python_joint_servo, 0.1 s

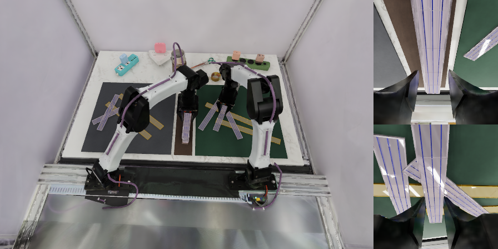R joints 11 122 91 -61 1 36, 353 -209 20, -2 -1 -100, -40 -92 2, 27. L joints -46 137 126 -79 0 -43, 285 -27 61, -2 1 -100, -6 -100 -1, 44. Camera -199 -35 866, 49 1 -87, 1 -100 -1
right.servo_j([0.197, 2.128, 1.584, -1.062, 0.026, 0.626])
right.gripper.move(0.027)
left.servo_j([-0.810, 2.399, 2.199, -1.387, -0.004, -0.743])
left.gripper.move(0.044)

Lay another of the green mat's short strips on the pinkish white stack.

right.servo_j([0.195, 2.128, 1.589, -1.057, 0.020, 0.624])
right.gripper.move(0.017)
left.servo_j([-0.810, 2.402, 2.246, -1.431, -0.004, -0.743])
left.gripper.move(0.045)
